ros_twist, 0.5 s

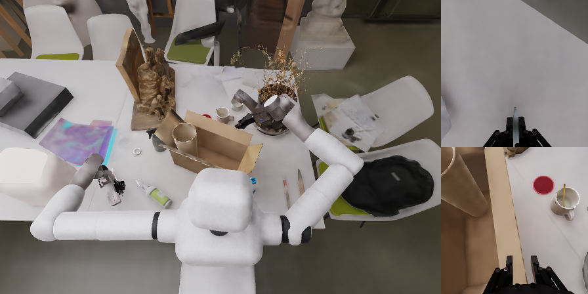R 511 -81 298, 25 51 -82, 85 -52 -6, 25. L 236 524 39, -12 -7 -99, -52 85 0, 7. Camera -140 2 1215, 49 0 -87, 3 -100 1

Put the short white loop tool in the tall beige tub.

right_twist: {linear: {x: -0.002, y: -0.113, z: -0.012}, angular: {x: -0.07, y: 0.05, z: -0.09}}
right_gripper: {position: 0.031}
left_twist: {linear: {x: 0.000, y: -0.001, z: 0.022}, angular: {x: 0.00, y: 0.00, z: 0.00}}
left_gripper: {position: 0.000}
